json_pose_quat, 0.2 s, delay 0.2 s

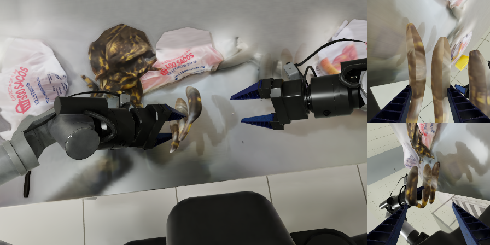R 346 -137 208, 18 85 -49, -46 -36 -81, 82. L 339 11 144, 14 -75 -65, 54 -49 69, 58. Camera 142 23 934, 25 -3 -97, -12 -99 0
{"right": {"position": [0.346, -0.137, 0.208], "rotation": [0.505, -0.824, 0.254, 0.044], "gripper": 0.082}, "left": {"position": [0.339, 0.011, 0.144], "rotation": [0.417, 0.861, 0.285, -0.056], "gripper": 0.058}}

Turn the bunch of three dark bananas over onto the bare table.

{"right": {"position": [0.338, -0.153, 0.214], "rotation": [0.482, -0.859, 0.172, -0.008], "gripper": 0.068}, "left": {"position": [0.334, 0.014, 0.126], "rotation": [0.361, 0.906, 0.223, 0.003], "gripper": 0.048}}
